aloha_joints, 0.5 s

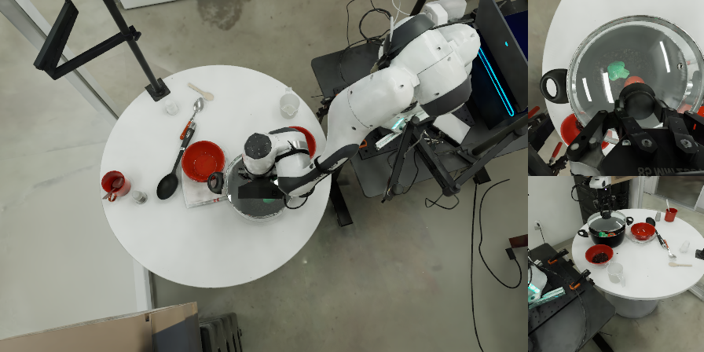R joints 55 28 -41 -125 29 143 103, 539 117 184, 0 0 -100, 94 -34 0, 47. Camera 626 450 1430, -8 -26 -96, -95 31 0
[0.952, 0.487, -0.719, -2.189, 0.513, 2.497, 1.797, 0.53]

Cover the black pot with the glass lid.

[0.930, 0.519, -0.689, -2.189, 0.547, 2.524, 1.772, 0.07]
